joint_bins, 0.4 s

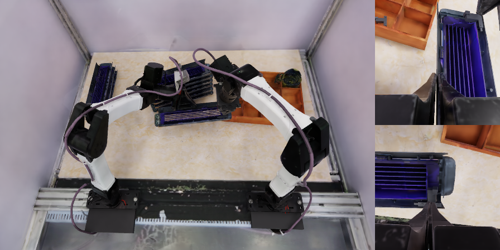R joints 35 94 90 -65 9 27, 292 -119 188, 35 8 -93, 11 -99 -5, 0. L joints -25 104 68 0 58 16, 338 -6 159, 2 -95 -30, -96 -10 26, 4. Camera -184 -40 956, 48 6 -88, 3 -100 -6

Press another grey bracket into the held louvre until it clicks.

128 138 129 125 129 128 0 128 128 128 128 128 128 0
